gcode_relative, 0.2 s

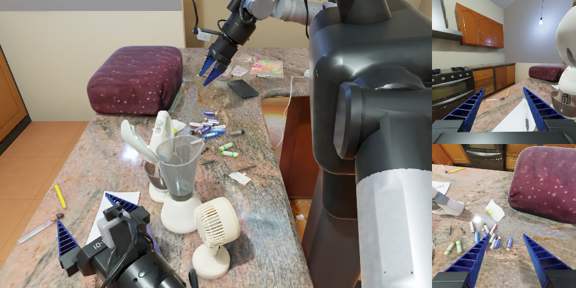R 391 -361 155, 59 26 -76, 41 -91 0, 78. L 456 257 163, 82 -52 21, -53 -84 -1, 90. Camera 146 585 588, 17 -79 -59, -98 -21 0

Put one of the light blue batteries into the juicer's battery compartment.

T1 G91 G1 X-9.6 Y14.2 Z-12.2 A-1.4 B2.7 C0.5 S67.1
T2 G91 G1 X-20.8 Y-16.5 Z-6.0 A2.7 B1.9 C-9.7 S84.7
